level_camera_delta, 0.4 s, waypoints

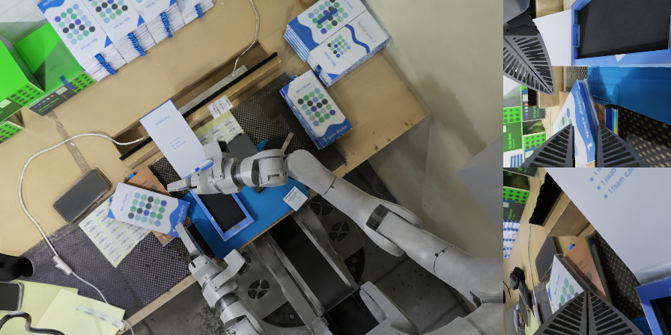R -216 1340 109, -80 59 -10, 58 81 8, 0. L -186 1358 -8, -54 42 72, 26 91 -34, 24. Camera 1403, 0 99 12, 100 0 0

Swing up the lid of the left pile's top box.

R504502500500500500500 L491480499500500500501
